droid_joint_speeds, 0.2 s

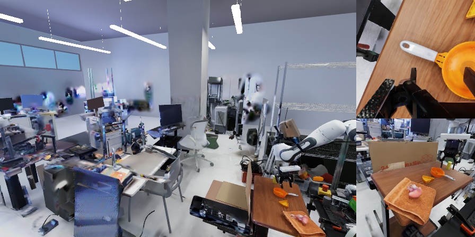R joints 14 33 -25 -111 26 122 36, 536 -54 69, -26 20 -94, 88 46 -14, 66. Camera 747 1379 888, 46 -86 -22, -88 -47 0

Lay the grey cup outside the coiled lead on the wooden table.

[-0.22, -0.04, 0.04, -0.04, 0.02, -0.31, -0.42, 0.25]
